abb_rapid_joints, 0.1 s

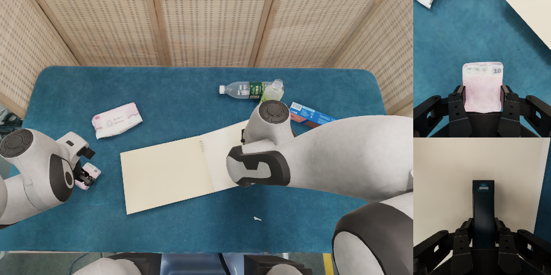R joints 3 13 10 -150 -5 163 43, 418 -145 42, 0 1 -100, -95 -32 0, 28. L joints 40 1 -15 -165 0 165 13, 319 397 58, 0 0 -100, -54 -84 0, 45. Camera 153 6 883, 36 -1 -93, 3 -100 2
T_ROB_R: MoveAbsJ [3.4,12.5,9.6,-150.1,-5.2,162.5,43.5], vmax, fine, tool0;
T_ROB_R: g_MoveTo 28.3;
T_ROB_L: MoveAbsJ [39.8,0.6,-14.7,-164.7,-0.3,165.3,12.7], vmax, fine, tool0;
T_ROB_L: g_MoveTo 44.7;

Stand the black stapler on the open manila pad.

T_ROB_R: MoveAbsJ [4.4,15.1,8.5,-148.1,-7.5,162.7,45.4], vmax, fine, tool0;
T_ROB_R: g_MoveTo 0.2;
T_ROB_L: g_MoveTo 4.6;
